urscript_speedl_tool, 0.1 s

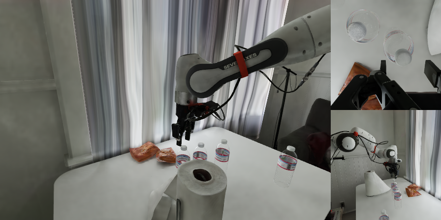R 82 327 607, 0 100 0, -64 0 -77, 60. Camera 547, 1 30 95, 100 -2 0

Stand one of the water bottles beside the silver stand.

speedl(in_tool([0.011, -0.004, 0.051, 0.00, 0.00, 0.00]), a=5)
rq_move(81)
